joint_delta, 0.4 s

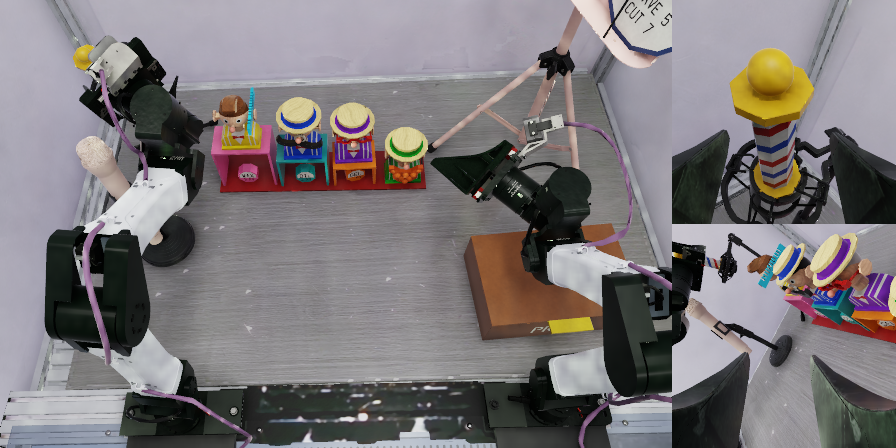R joints 4 80 27 60 -40 59, 344 -147 236, 70 70 10, 48 -36 -80, 43. L joints -7 93 63 55 -57 5, 460 394 353, 59 77 23, 73 -64 25, 70. Camera -167 13 957, 49 3 -87, -2 -100 -4

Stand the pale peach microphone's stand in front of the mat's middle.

R500500500500500500499 L414399454429421500502
